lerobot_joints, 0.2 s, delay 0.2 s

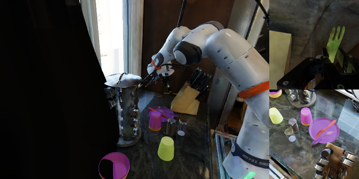R joints -8 47 -44 -93 9 119 109, 410 -502 75, -40 -16 -90, 37 -93 0, 20. Camera 255 538 532, 39 -83 -40, -90 -43 1
{"j1.pos": -7.6, "j2.pos": 47.2, "j3.pos": -43.9, "j4.pos": -92.5, "j5.pos": 8.8, "j6.pos": 118.6, "j7.pos": 108.7, "grip.pos": 24}

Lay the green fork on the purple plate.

{"j1.pos": -8.1, "j2.pos": 47.7, "j3.pos": -44.0, "j4.pos": -90.9, "j5.pos": 7.5, "j6.pos": 117.2, "j7.pos": 109.2, "grip.pos": 0}
